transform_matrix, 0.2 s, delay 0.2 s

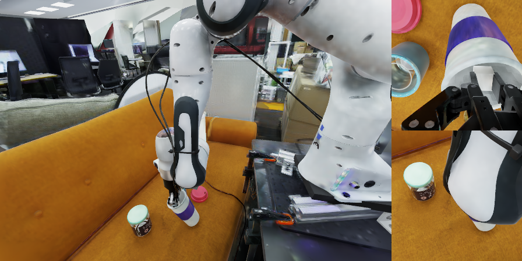R 491 29 148, 0 2 -100, -18 98 2, 24. Camera 279 424 732, 24 -85 -48, -97 -25 -4
matrix: -0.983 -0.182 0.001 0.491 -0.182 0.983 0.016 0.029 -0.004 0.016 -1.000 0.148; gripper: 0.024

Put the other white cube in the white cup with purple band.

matrix: -0.984 -0.178 0.000 0.491 -0.178 0.984 0.007 0.026 -0.001 0.007 -1.000 0.147; gripper: 0.014
